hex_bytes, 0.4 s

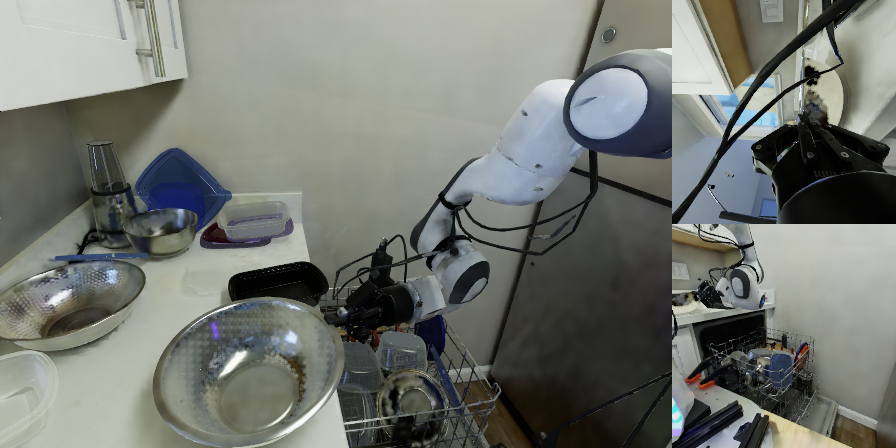R 9 414 489, -86 -11 -50, -10 99 -5, 2. Camera 516, 2 42 91, 100 -4 0

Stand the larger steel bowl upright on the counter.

802803800800800800FF9
